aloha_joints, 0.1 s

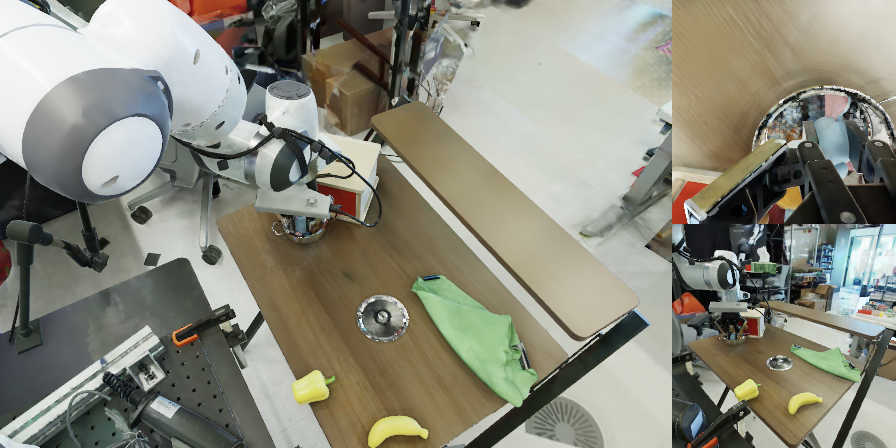R joints 18 50 9 -100 -16 150 -17, 568 304 23, 0 0 -100, -82 57 0, 27. Camera 336 -286 807, 30 55 -78, 88 -47 0
[0.321, 0.878, 0.164, -1.750, -0.273, 2.611, -0.294, 0.30]

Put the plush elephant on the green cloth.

[0.321, 0.878, 0.164, -1.749, -0.273, 2.608, -0.294, 0.00]
